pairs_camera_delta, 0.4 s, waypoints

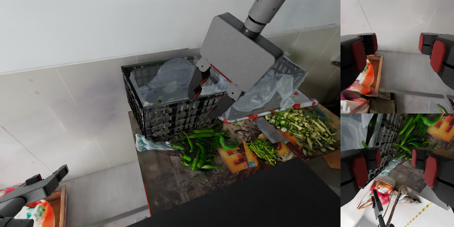R 124 -35 602, -18 51 84, 64 71 -29, 87. L -630 318 861, -29 -1 96, 93 -25 28, 106. Base. Head -20 46. Camera 710, 0 -70 -71

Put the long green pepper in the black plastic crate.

R: position x=+40 y=+49 z=+31 rotation rx=-5.1 ry=+10.9 rz=+18.4 grip=+11 | L: position x=+0 y=+0 z=+0 rotation rx=-0.1 ry=+0.0 rz=+0.0 | base forward=+0 left=+0 turn_left=-0.1
